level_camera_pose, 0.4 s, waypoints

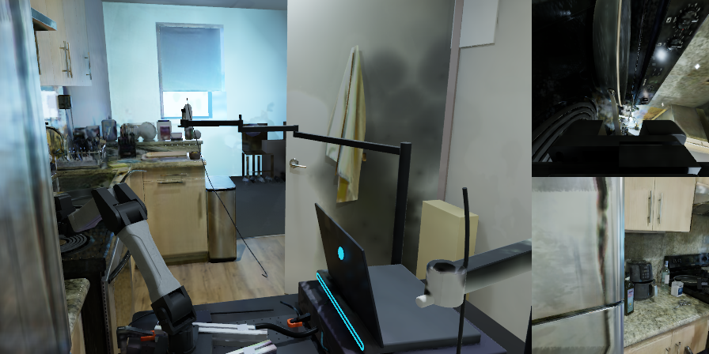R -756 439 1264, -91 19 36, -22 -98 -3, 15. Camera 578, 0 22 98, 100 0 0
R311610566409519536478402497015

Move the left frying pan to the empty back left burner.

R309616568411518542479402498000
